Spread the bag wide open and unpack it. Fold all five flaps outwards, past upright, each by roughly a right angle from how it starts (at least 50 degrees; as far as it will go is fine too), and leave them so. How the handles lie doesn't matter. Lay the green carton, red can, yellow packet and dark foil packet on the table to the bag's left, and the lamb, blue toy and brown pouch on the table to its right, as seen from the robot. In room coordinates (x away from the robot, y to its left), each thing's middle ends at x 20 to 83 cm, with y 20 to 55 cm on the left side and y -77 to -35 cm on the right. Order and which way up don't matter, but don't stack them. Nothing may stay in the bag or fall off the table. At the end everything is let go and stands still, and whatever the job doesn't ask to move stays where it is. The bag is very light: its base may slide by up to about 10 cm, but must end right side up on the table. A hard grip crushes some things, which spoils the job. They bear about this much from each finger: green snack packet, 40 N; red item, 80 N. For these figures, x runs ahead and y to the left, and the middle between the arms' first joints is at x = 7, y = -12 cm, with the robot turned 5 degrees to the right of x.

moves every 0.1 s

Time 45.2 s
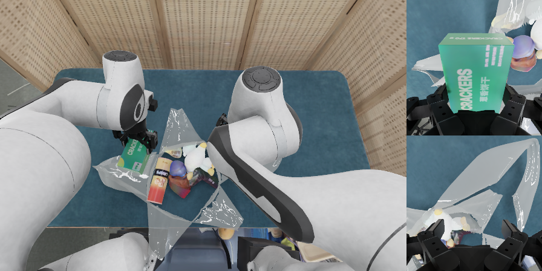C569 R521670306501600498581498442085e558552208 L440678303491593465597500475072e442553224

R451515495 L466502545503490498490
R450514496 L466502545503489498490
R449513498 L465502545503489498490
R449513498 L464501545503489499490
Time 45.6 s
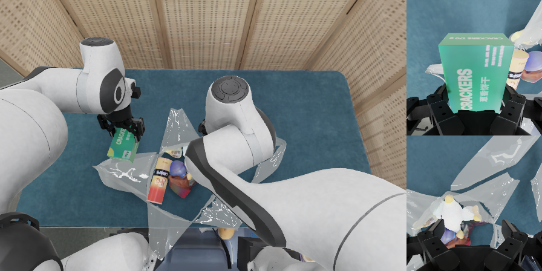C569 R507673303501600499581498442085e555552211 L430678312495594465599500485072e437554233

R450517499 L464503545502489499490
R451521499 L464505544502488499490
R452524499 L465506543501488499490
R461533500 L466513541501488499490
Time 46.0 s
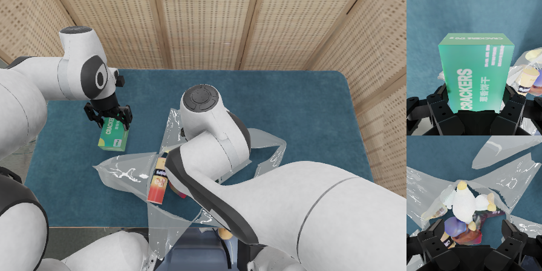C569 R494678301501600499581498442085e550553218 L419680322499594466600500496072e430556243

R468540502 L467519540501488499490
R476544503 L469523538501488499490
R485538505 L474532534501491499490
R491530506 L479539531502495499490
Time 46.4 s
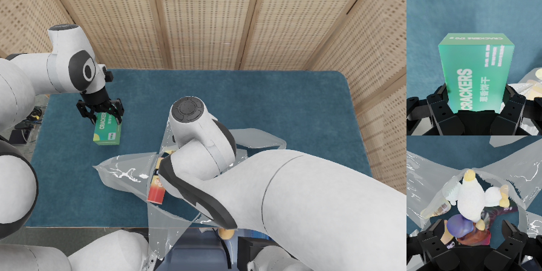C569 R488689300500600497581498441085e545555226 L410687328502593464600500506072e422561252

R494522507 L483543529503497499490
R495513507 L489547525503498499490e485523535
R496507506 L493546521504499499490e489522531
R497503506 L495542518504500500490
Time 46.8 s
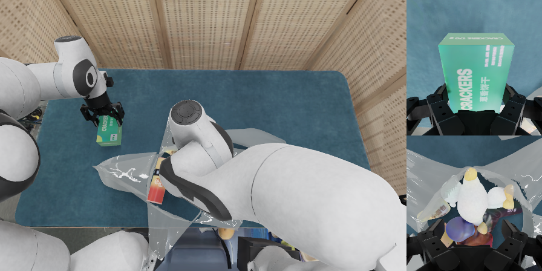C569 R487693300500600497581498441085e543557230 L406700331504593463600499508072e417567261

R498501505 L498534517504500500490
R498501505 L498527516504500500490
R498501505 L498520516504500501490
R499501504 L497516516504500501490
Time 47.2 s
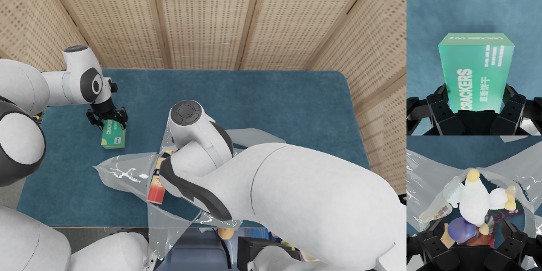C569 R486693301500600498581499441085e543557230 L406709332505593463600498508072e414571267

R499502502 L497513515504500501490
L498511515505500501490
L498510514505500501490
L498510514505500501490
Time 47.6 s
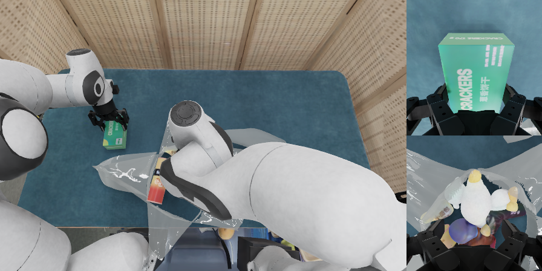C569 R486693302500600499581500441085e543557231 L406713332505593463600498508072e414573268

L498510513504500501490
L497508513504499501490
L497506513504499501490
L497503514504500501490
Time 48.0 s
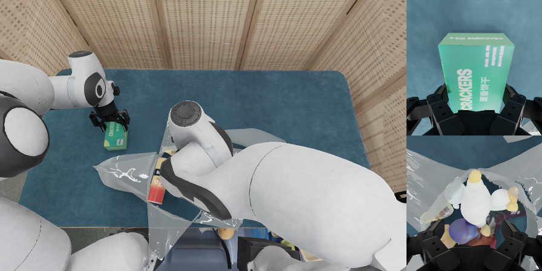C569 R486693302500600499581500441085e543557231 L406715332505593463600498508072e413574270

L497503514505500501490
L497503513505500501490
L497503513504500501490
L498502511503500501490
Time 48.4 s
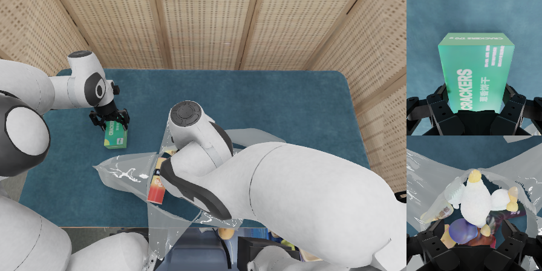C569 R486693302500600499581500441085e543557231 L406715334504594465600499508072e413574270

L499501508
L500500505
hold
hold
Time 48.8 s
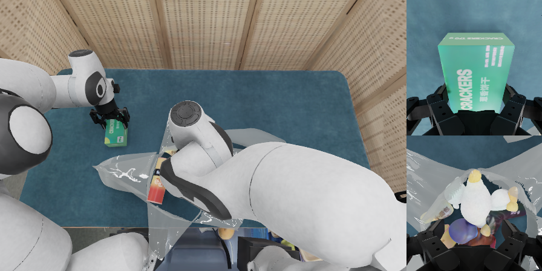C569 R486693302500600499581500441085e543557231 L406716336503594466600499508072e413574271

hold
hold
R501514500500502500500 L500499499500500500514
R501529500500505500500 L500499499500500500513
R502541500500506500500 L500499499500500500513
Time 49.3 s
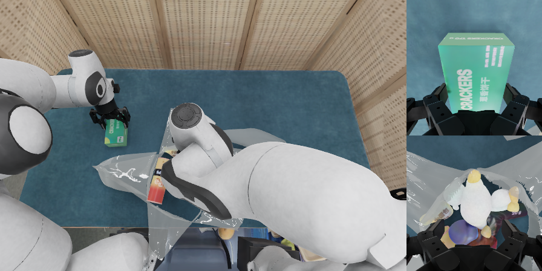C569 R486696302500600500579500439085e542558232 L406716336503594466600499508081e413574271

R501538500499505499500 L500499499500500500507
R500537501499503500500 L500499498
R498531502 L500499498
R497527503 L500499498
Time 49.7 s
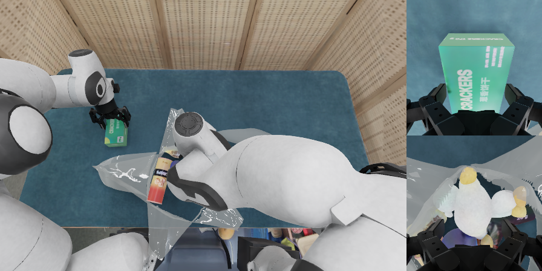C569 R487706301500600499577500437085e539561239 L406716336503594466600499508085e413574271

R498524503 L500499498
R497521503 L500499498
R497517504 L500499498
R497515504 L500499498
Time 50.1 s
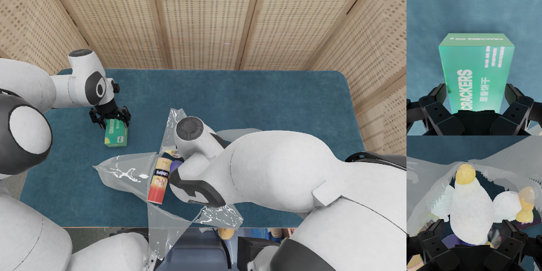C569 R487711300500600499577500436085e538563243 L406716336503594466600499508085e413574271

R497511505 L500499498
R497511505 L500498498
R496511506 L500498498
R496512506 L500498498
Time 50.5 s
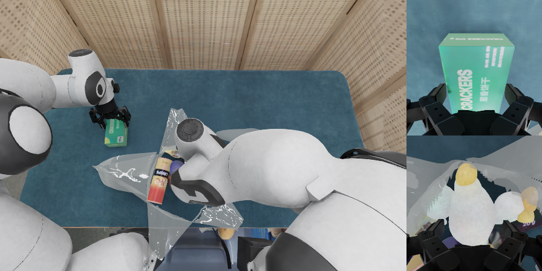C569 R488713300500600499577500436085e537564244 L406715336503594466600499508085e413574271

R496511506 L500498498
R496510506 L500498498
R496508506500500500460 L500499498
R496506506500500500460 L500499498
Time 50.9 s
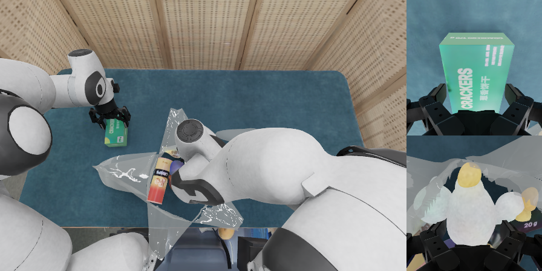C569 R488715300500600499577500436081e536564245 L406715336503594466600499508085e414574270

R496506506500500500460
R496506506500500500460
R498507504499500499460
R500509502499500499460
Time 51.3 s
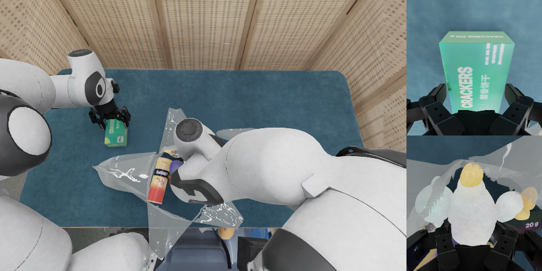C569 R487714301499600500577501436053e536564245 L406715335503594466600499508085e414574270

R500509502499500499460
R500509502499500499460
R500509502
R500509502
R500509502
R500509502
R500509502
R500509502
R500509502
R500509502
R500509502
R500509502
R500509502
R500509502
R497501493
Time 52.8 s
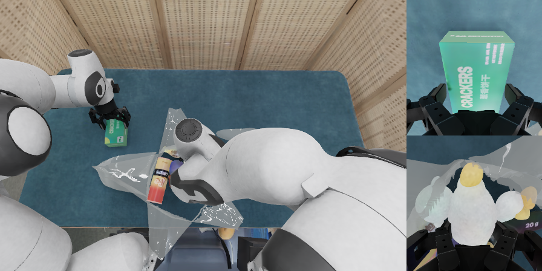C569 R487714301500600500577501436053e536564245 L406715335503594466600499508085e414574270

R494494484
R492488476
R490483469
R493469471
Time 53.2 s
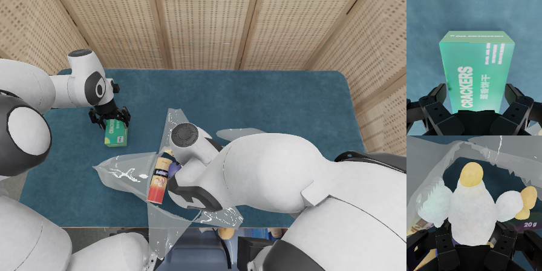C569 R484712297500600500577501437053e536563242 L406715335503594466600499508085e414574270

R497457476
R500446482
R502451487
R504450490
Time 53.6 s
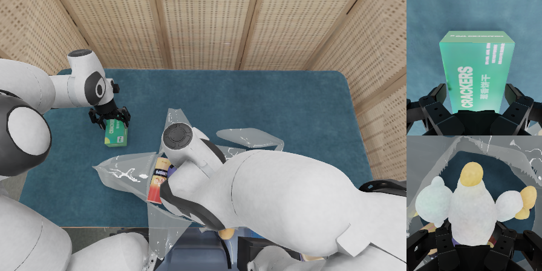C569 R482701293500600501577500436052e540558232 L406715335503594466600499508085e414574270

R505450491
R506448492
R505456493
R510455494498498501460
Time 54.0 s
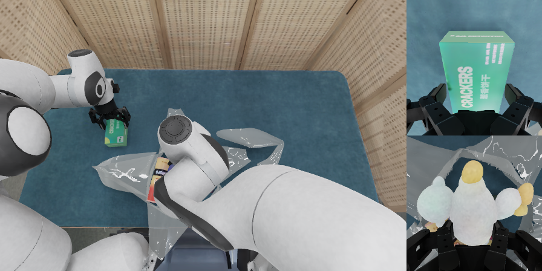C569 R482690292501600501576500435049e545555223 L406715335503594466600499508085e414574270

R514454494498499501460
R519451495497500501460
R518460496
R528469497498502501490
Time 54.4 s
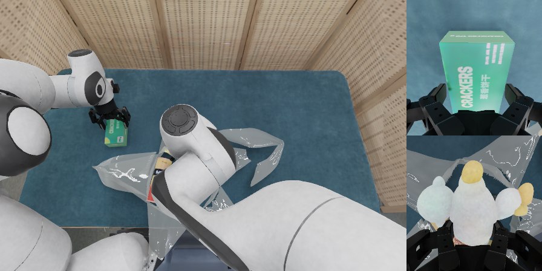C569 R486677292501600501575500434049e551553214 L406715335503594466600499508085e414574270

R537479498498505501490
R546486497497507501490
R552490497497508501490
R553492496498508502490
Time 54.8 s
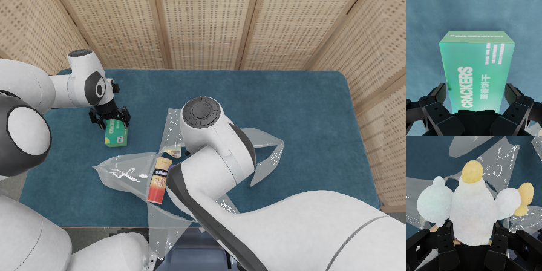C569 R498674294501600501569500427049e555552208 L406715335503594466600499508085e414574270

R552493495498508502490
R550494494498507502490 L500485500
R549494494498507502490 L500470500
R548495495498506502490 L500456501
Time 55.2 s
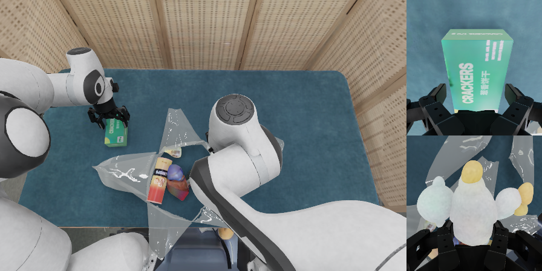C569 R513673295501600500561500421049e559553202 L405712335503594466600499508085e414572269

R538495494499504502490 L501458501
R538495495499504501490 L504456498
R539495495499505501490 L507456493
R544495496499506501490 L510454490
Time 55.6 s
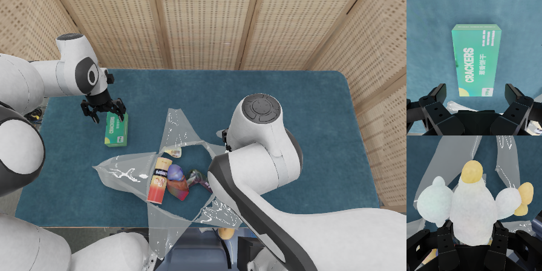C569 R523673295500600500555500416049e561553198 L406698336503594466600500507085e417567262

R538495497499504500490 L509463490
R541495497499504500490 L514467482501501499487
R543495497499504500490 L520471474501502499487
R548495497499505500490 L525472466500503499491
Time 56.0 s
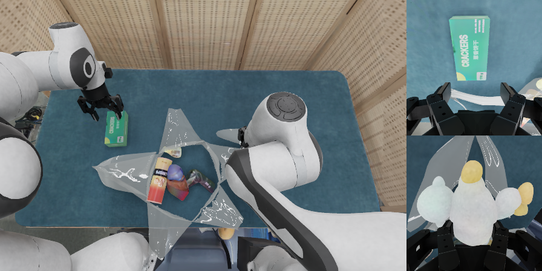C569 R535673296500600500548500412049e562553195 L409688333503594466600499506072e421562256

R538495496499503500490 L520479471
R539495495499504500490 L523484468501503500500
R541495495499505500490 L526490465501504500500
R547496495499506500490 L531494460501505499500
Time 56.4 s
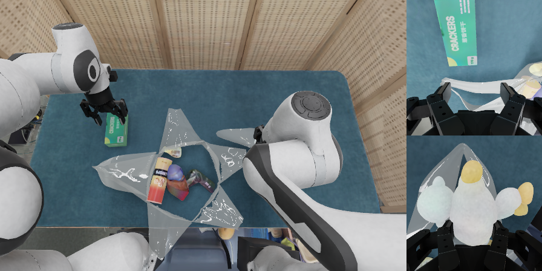C569 R544673297500600500542500409049e562554193 L415683327502594465600499503072e426559249

R552496494499506500490 L534496456501505500500
R553496493499506501490 L535498456501505500500
R552496492499506501490 L535499457502505501500
R551496490499507501490 L534500458503505500500
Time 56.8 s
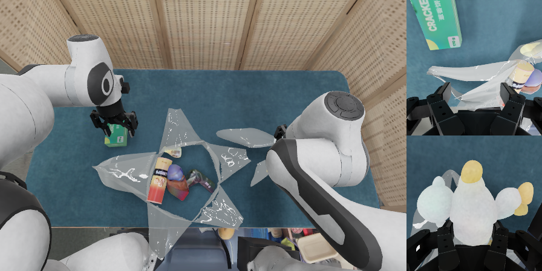C569 R559673297500600500533500406049e563554192 L425682315500593462600498497072e432555240

R550496489499507500490 L534500458503505500500
R549496488499506500490 L533501459504505500500
R549496486499506500490 L532501460504505501500
R549498485499507501490 L532502460505505501500
